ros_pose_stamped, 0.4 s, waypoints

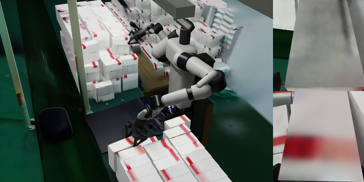R 141 -545 365, 86 -13 -50, -15 -99 -1, 72. L 419 337 259, 46 8 -88, -18 98 0, 75. Camera 785 1440 1354, -28 -78 -56, -94 33 0
right_pose: {position: {x: 0.1412, y: -0.5450, z: 0.3651}, orientation: {x: 0.863, y: -0.070, z: 0.499, w: 0.034}}
right_gripper: {position: 0.0723}
left_pose: {position: {x: 0.4194, y: 0.3369, z: 0.2591}, orientation: {x: -0.086, y: 0.967, z: 0.020, w: 0.239}}
left_gripper: {position: 0.0754}

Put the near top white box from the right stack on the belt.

right_pose: {position: {x: 0.1519, y: -0.5464, z: 0.3670}, orientation: {x: 0.865, y: -0.071, z: 0.496, w: 0.036}}
right_gripper: {position: 0.0417}
left_pose: {position: {x: 0.4221, y: 0.3354, z: 0.2486}, orientation: {x: -0.086, y: 0.968, z: 0.020, w: 0.237}}
left_gripper: {position: 0.0465}
